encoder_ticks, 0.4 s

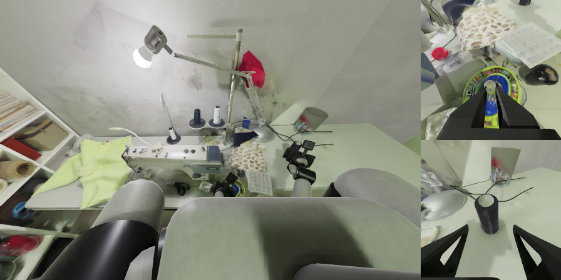R joints 24 0 30 -119 5 28 -3, 491 -440 148, 81 -45 -38, -49 -87 0, 86. L joints 36 36 -38 -133 -12 30 -1, 323 -43 77, 62 -52 -59, -66 -75 -3, 16. Torso joints 701. Base. Camera 64 62 695, 70 0 -72, 0 -100 0
2324,2045,2385,696,2102,2363,2020,86,2454,2458,1619,534,1906,2391,2040,16,701,0,0,2048

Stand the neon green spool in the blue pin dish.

2323,2041,2385,699,2100,2360,2020,86,2455,2455,1620,540,1906,2385,2039,0,701,0,0,2048
